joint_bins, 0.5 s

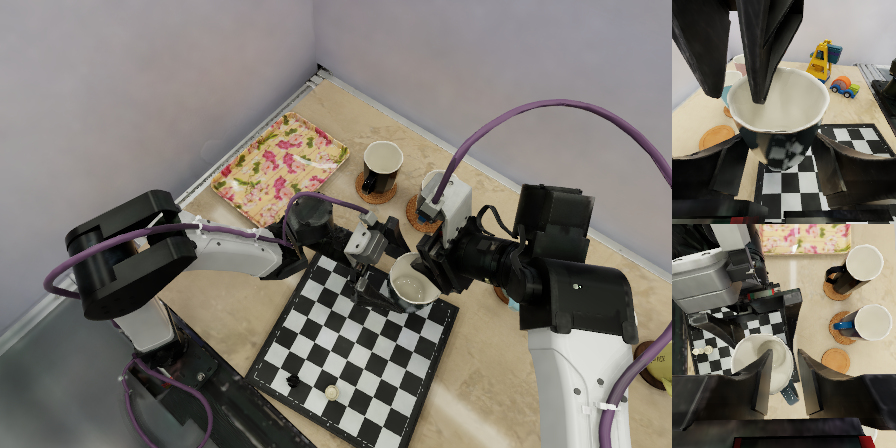R joints 30 118 123 -63 -42 -48, 371 16 239, 1 77 -63, 100 0 1, 33. L joints -23 105 44 60 57 1, 340 10 164, 18 -98 0, -98 -18 0, 78. Camera 142 -1 762, 32 27 -91, 62 -78 -1

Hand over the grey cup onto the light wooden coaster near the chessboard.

128 124 110 142 128 127 99 128 128 128 128 128 128 168
